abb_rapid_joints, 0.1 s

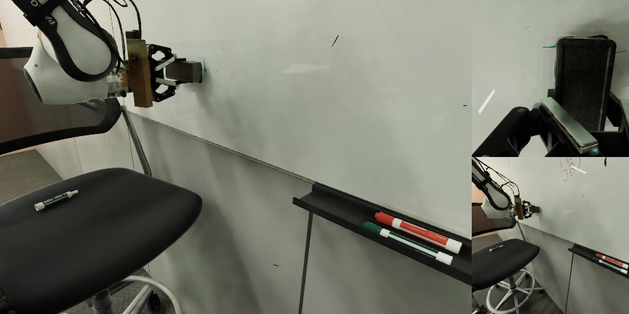R joints 53 31 -28 -114 -133 126 75, 735 218 225, 99 -16 2, 2 0 -100, 50. Camera 169 -377 305, 75 55 -38, 59 -81 0
MoveAbsJ [52.5,31.0,-28.4,-113.8,-133.0,126.2,75.2], vmax, fine, tool0;
g_MoveTo 50.0;

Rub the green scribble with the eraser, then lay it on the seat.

MoveAbsJ [52.4,31.1,-28.2,-113.6,-132.8,126.3,74.6], vmax, fine, tool0;
g_MoveTo 9.9;
